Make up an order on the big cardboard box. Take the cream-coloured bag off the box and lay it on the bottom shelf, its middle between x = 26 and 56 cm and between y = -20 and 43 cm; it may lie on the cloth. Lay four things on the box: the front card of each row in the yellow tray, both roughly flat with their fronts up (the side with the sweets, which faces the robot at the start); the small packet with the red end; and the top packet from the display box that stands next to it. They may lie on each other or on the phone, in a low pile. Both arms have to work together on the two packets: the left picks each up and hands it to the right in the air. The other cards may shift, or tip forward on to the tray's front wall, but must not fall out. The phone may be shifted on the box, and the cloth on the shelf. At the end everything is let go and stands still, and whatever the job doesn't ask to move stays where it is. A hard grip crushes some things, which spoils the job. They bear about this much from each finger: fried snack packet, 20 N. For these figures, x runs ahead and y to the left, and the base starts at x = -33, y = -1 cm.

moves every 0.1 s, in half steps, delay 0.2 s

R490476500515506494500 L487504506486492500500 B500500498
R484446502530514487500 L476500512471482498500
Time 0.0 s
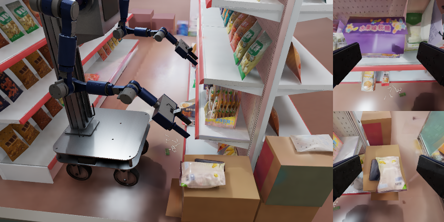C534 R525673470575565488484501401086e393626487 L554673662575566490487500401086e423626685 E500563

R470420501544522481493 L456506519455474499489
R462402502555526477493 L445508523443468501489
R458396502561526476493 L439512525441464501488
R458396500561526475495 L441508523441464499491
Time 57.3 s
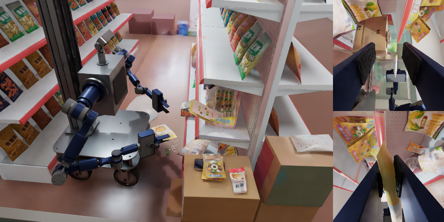C534 R502730519590504544496600498012e366733463 L503742613554501416501400499040e414725731 E500548

R532502366498522502500
R542504364498524502500
R546504364500524502500
R548502365500524502500
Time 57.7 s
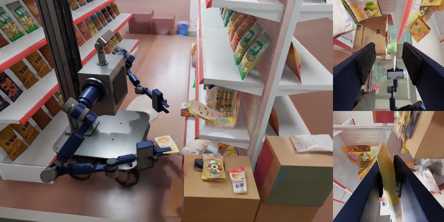C534 R507731491596506528494600499012e363730460 L503742613554501416501400499040e414725731 E500548

R550502363498524502500
R548502363496522503500e538498470
R565508393498524500500e558498469
R583514423498524500500
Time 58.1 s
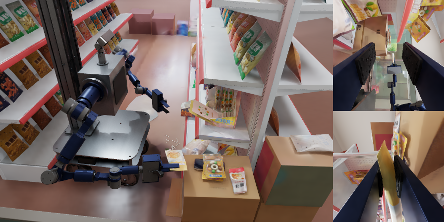C534 R517732462599508511492600500012e370728451 L503742613554501416501400499040e414725731 E500548

R581518463500518500500
R570518483498514498500
R540524498500508500500
R518524497e512542553
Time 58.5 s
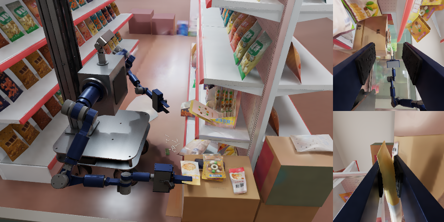C534 R533736451600508496492600500012e382727446 L503742612554501416501400499040e414725731 E500548

R504516501
R500504500
hold
hold
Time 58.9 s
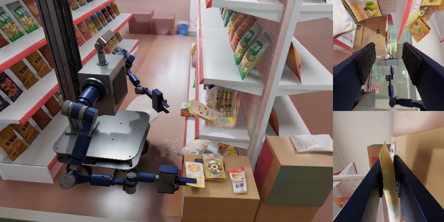C534 R535739451600508495492600501011e386732452 L503742612554501416501400499040e414725731 E500548

R500500500498500498516e498510514
R498498500498500498516e497512519
R494504501502500512531
R490510502500500524525
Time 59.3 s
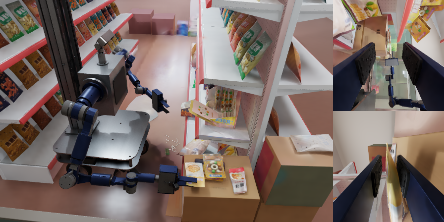C534 R535738451600507495493600500027e387727447 L503742612554501416501400499040e414725731 E500548

R461502496495500517508e511372385
R435494498e464434453
R422490504
R416490507
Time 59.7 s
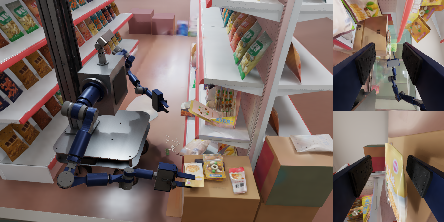C534 R528738452598517495483599501052e388709429 L503742613554501416501400499040e414725731 E500548

R432492508
R450496505
R474502500
R492508499
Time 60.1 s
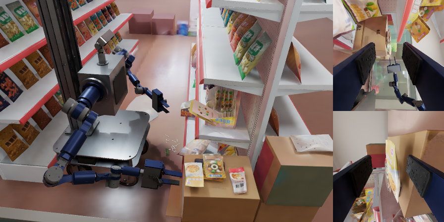C534 R514735453598517495483599501052e379700425 L503742613554501416501400499040e414725731 E500548

R500504498
hold
R499504496
R499504496
hold
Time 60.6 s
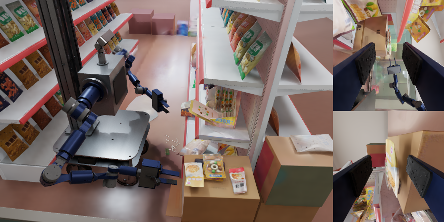C534 R513735453598517495483598500052e378698424 L503742613554501416501400499040e414725731 E500548

hold
hold
hold
hold
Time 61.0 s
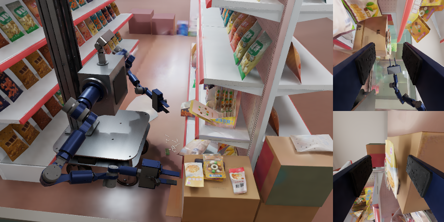C534 R513735453598518495482598500052e378698424 L503742613554501416501400499040e414725731 E500548

hold
hold
hold
hold
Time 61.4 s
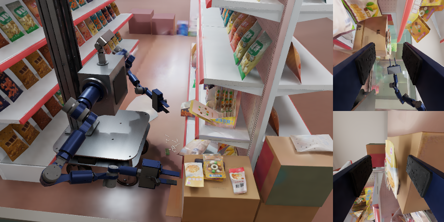C534 R513735453598518495482598500052e378698424 L503742613554501416501400499040e414725731 E500548

hold
hold
hold
hold
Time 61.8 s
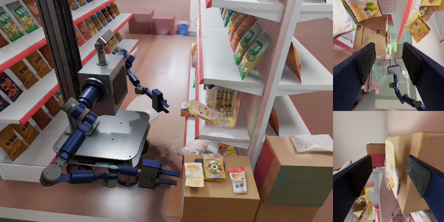C534 R513735453598518495482598500052e378698424 L503742613554501416501400499040e414725731 E500548

hold
hold
hold
hold
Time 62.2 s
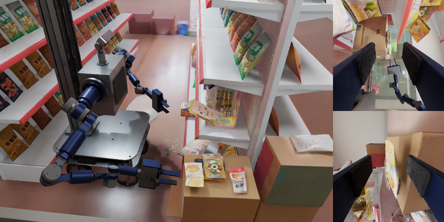C534 R513735453598518495482598500052e378698424 L503742613554501416501400499040e414725731 E500548

done
